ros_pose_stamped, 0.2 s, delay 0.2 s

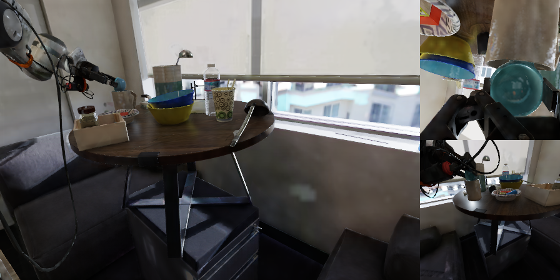R 641 300 126, 43 -77 -48, 82 55 -14, 60. Camera 55 -615 228, 75 56 -35, 58 -81 -6
pose: {position: {x: 0.6415, y: 0.3004, z: 0.1260}, orientation: {x: 0.373, y: 0.774, z: -0.295, w: 0.418}}
gripper: {position: 0.0601}

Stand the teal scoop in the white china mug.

pose: {position: {x: 0.6413, y: 0.2982, z: 0.1270}, orientation: {x: 0.374, y: 0.773, z: -0.296, w: 0.418}}
gripper: {position: 0.0207}
